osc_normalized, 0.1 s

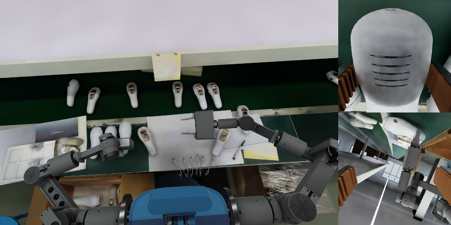R 390 -62 241, 13 94 -31, -93 0 -38, 63. L 350 271 81, 14 -3 -99, -2 100 -3, 47. Camera 22 14 1124, 46 -1 -89, -6 -100 -2

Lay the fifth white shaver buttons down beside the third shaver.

[0.000, 0.000, 0.000, 0.000, 0.000, 0.000, -0.82, -0.002, -0.002, -0.004, 0.003, 0.003, 0.001, 0.95]
